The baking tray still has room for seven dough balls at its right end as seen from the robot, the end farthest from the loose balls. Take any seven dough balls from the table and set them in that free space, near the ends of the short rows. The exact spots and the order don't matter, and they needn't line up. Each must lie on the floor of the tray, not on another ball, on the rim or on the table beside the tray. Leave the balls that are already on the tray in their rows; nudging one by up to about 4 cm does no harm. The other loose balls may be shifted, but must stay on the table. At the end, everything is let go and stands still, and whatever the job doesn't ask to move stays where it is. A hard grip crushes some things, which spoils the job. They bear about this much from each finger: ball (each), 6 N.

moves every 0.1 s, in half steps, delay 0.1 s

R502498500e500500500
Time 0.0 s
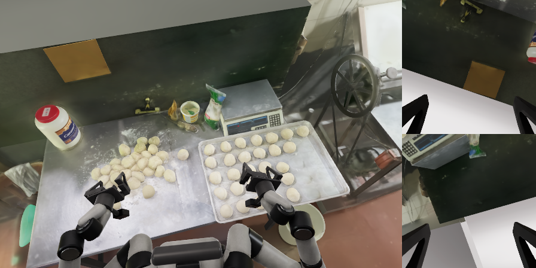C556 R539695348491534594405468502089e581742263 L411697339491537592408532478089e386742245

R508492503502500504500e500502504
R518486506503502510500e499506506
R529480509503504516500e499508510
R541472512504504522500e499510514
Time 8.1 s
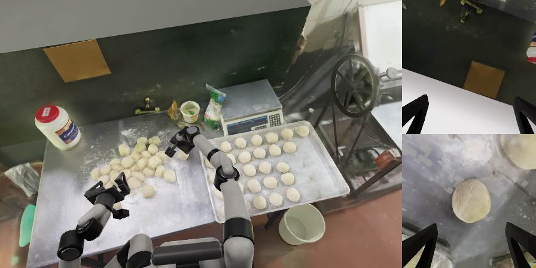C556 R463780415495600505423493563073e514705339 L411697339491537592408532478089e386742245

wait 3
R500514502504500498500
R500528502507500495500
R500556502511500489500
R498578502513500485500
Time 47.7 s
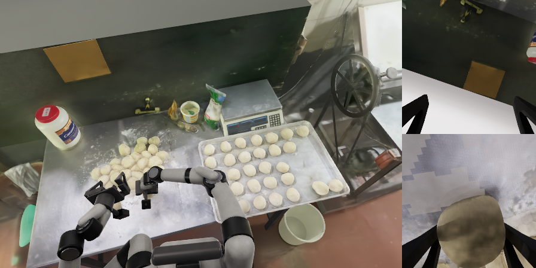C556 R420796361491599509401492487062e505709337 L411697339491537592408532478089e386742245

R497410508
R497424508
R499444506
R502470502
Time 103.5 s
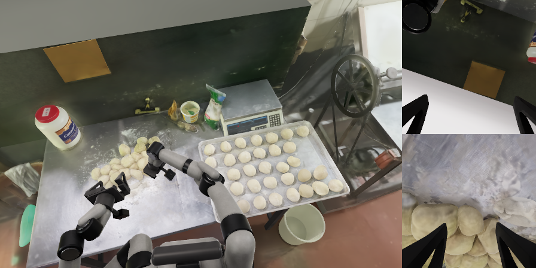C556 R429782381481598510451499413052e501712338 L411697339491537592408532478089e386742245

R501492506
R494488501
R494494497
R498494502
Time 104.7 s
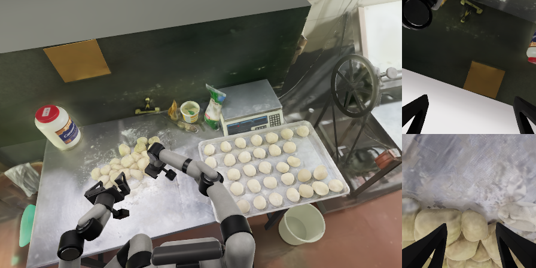C556 R430783382481598511450500413054e501710337 L411697339491537592408532478089e386742245

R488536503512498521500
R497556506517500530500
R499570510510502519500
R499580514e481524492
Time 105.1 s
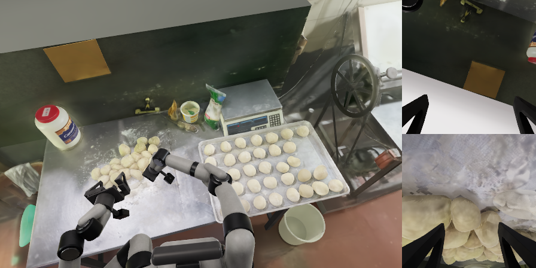C556 R424786382465592519453500412057e509716339 L411697339491537592408532478089e386742245

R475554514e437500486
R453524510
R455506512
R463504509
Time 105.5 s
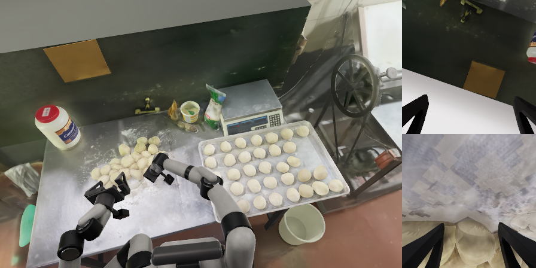C556 R421798387466592520451501413057e499718336 L411697339491537592408532478089e386742245

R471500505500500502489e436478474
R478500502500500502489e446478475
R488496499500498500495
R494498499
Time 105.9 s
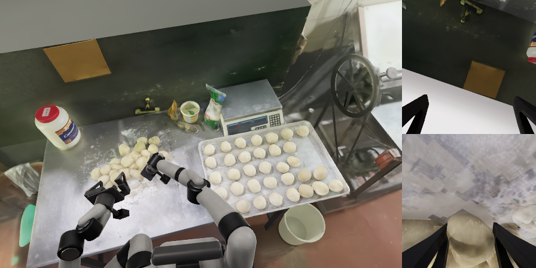C556 R417799388465592520451500413046e488715332 L411697339491537592408532478089e386742245

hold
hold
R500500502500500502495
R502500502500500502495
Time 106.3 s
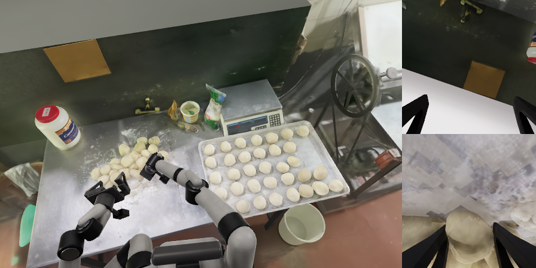C556 R416798388465592520452501412045e487715331 L411697339491537592408532478089e386742245

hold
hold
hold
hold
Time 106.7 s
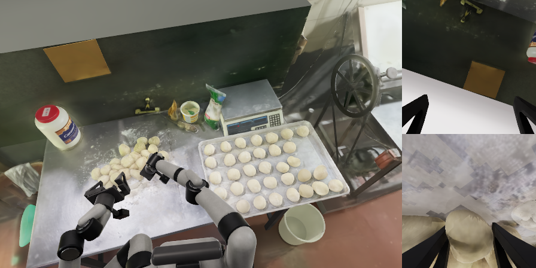C556 R416798388465591520452501412044e487715331 L411697339491537592408532478089e386742245

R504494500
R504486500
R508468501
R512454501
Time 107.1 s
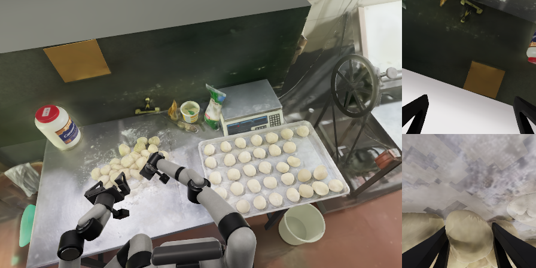C556 R415796387462591518452498413044e489714332 L411697339491537592408532478089e386742245

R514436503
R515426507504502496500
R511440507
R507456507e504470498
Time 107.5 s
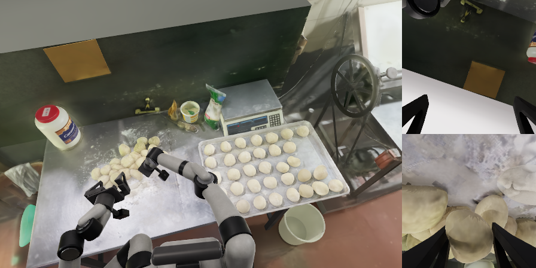C556 R417784387463591519452499412044e495708335 L411697339491537592408532478089e386742245

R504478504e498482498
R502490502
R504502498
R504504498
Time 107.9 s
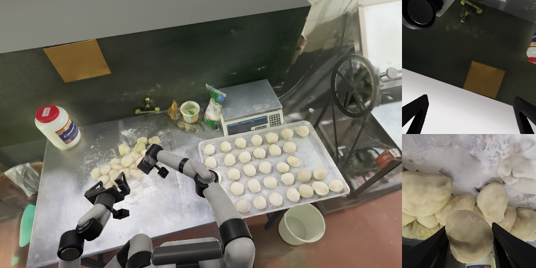C556 R417779388463591520451499413044e496704335 L411697339491537592408532478089e386742245

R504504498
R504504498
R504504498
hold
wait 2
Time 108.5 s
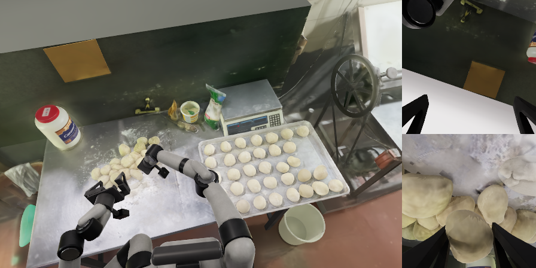C556 R417779388463591520451500413044e496704335 L411697339491537592408532478089e386742245

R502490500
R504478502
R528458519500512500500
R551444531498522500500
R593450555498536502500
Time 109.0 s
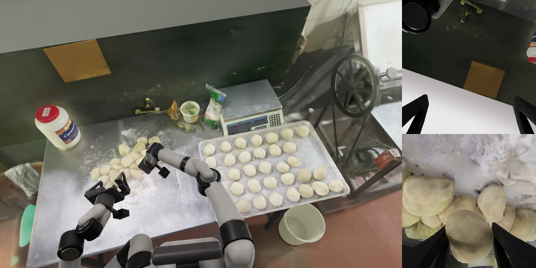C556 R421776388466592520448499415044e500702335 L411697339491537592408532478089e386742245

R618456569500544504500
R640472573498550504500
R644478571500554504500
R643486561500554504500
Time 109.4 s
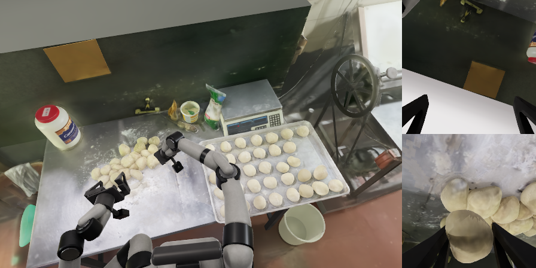C556 R444770398472592526424496435044e517697337 L411697339491537592408532478089e386742245

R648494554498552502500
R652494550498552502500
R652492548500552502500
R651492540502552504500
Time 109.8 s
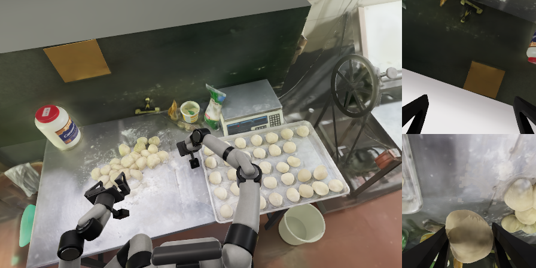C556 R472769408481593532406493467044e535693335 L411697339491537592408532478089e386742245

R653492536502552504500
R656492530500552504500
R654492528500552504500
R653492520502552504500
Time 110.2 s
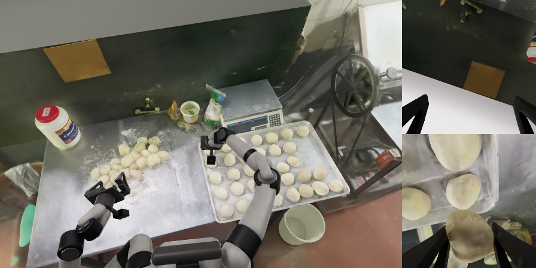C556 R502769414491593536401490502044e548691329 L411697339491537592408532478089e386742245

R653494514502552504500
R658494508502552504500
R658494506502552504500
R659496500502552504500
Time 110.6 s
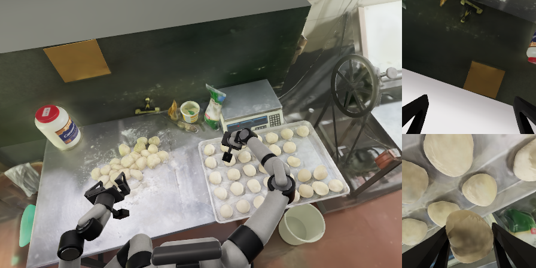C556 R531768416501593537408486536043e558689322 L411697339491537592408532478089e386742245

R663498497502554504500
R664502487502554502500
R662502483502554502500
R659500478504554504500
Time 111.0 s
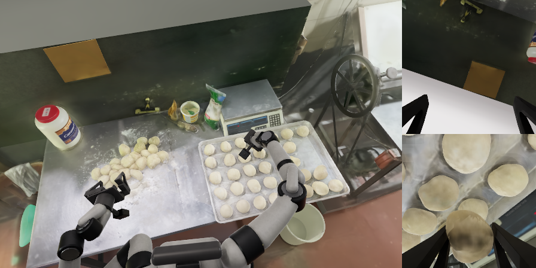C556 R562768415511593536427483567043e565688316 L411697339491537592408532478089e386742245

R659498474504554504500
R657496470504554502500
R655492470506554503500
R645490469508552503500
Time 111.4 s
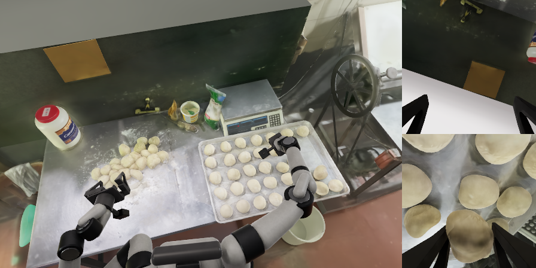C556 R593769409521593530457482588043e569690312 L411697339491537592408532478089e386742245

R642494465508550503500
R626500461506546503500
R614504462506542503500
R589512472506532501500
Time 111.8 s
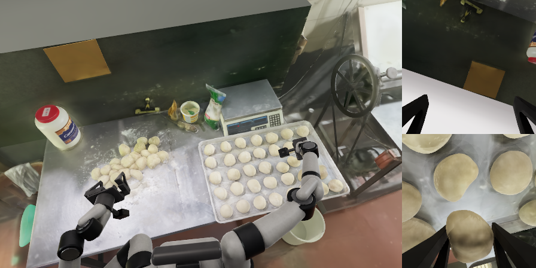C556 R620770402529593524487478597043e572693312 L411697339491537592408532478089e386742245

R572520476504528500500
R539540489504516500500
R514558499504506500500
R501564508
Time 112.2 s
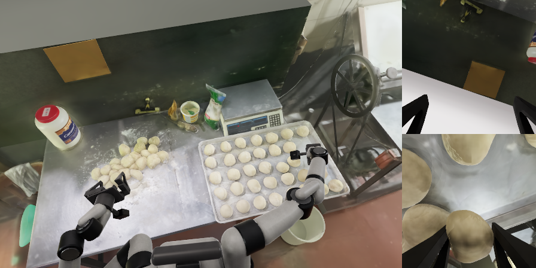C556 R633776396532593520503477597043e572698314 L411697339491537592408532478089e386742245

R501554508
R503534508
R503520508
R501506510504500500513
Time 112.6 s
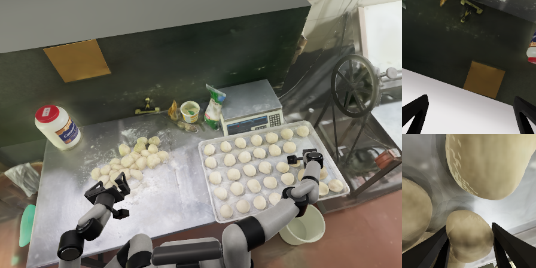C556 R633786396532593520504478597043e571704317 L411697339491537592408532478089e386742245

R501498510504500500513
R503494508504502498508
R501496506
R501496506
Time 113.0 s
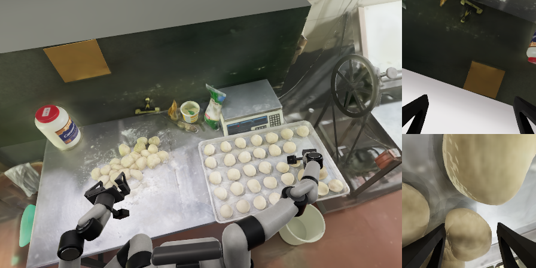C556 R633787396532593520504477597055e571705318 L411697339491537592408532478089e386742245

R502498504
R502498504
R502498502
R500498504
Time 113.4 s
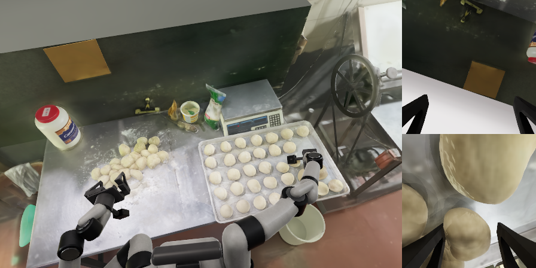C556 R633787396532592521504476597055e571705318 L411697339491537592408532478089e386742245

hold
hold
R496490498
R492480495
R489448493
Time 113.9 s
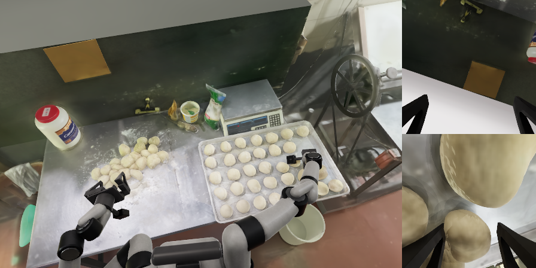C556 R631787397532592521504477597055e571703317 L411697339491537592408532478089e386742245

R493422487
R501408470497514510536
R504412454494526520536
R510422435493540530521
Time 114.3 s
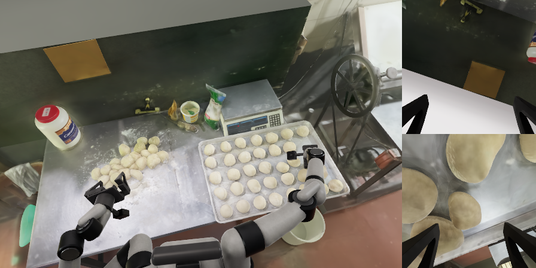C556 R628773394528594519510477597078e573694310 L411697339491537592408532478089e386742245

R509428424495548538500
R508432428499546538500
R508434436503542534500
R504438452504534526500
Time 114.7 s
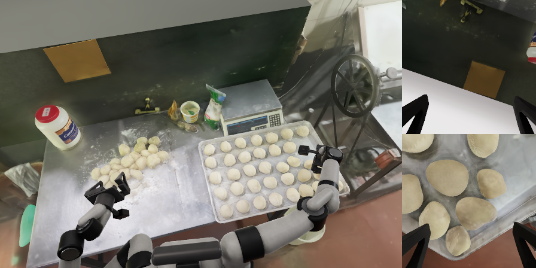C556 R630760381508599511544486589089e576686301 L411697339491537592408532478089e386742245

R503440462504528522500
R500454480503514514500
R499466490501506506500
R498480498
